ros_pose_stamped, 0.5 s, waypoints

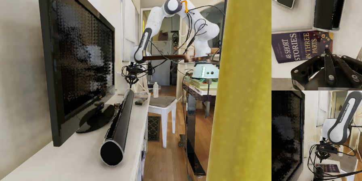R 576 -10 91, 15 -3 -99, 98 16 14, 0. Camera 403 1216 319, 10 -97 -21, -99 -10 0
pose: {position: {x: 0.5758, y: -0.0099, z: 0.0907}, orientation: {x: 0.648, y: 0.758, z: 0.037, w: 0.066}}
gripper: {position: 0.0000}

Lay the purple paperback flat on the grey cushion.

pose: {position: {x: 0.6302, y: -0.0048, z: 0.0615}, orientation: {x: 0.627, y: 0.775, z: 0.040, w: 0.074}}
gripper: {position: 0.0001}
